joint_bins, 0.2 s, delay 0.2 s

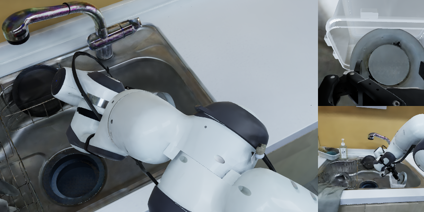R joints 33 62 -27 -74 -14 112 125, 665 23 191, -14 -65 -75, 98 -21 0, 87. Camera 91 341 1153, 50 -30 -81, -51 -86 0

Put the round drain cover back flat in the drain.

128 127 127 125 128 131 128 255
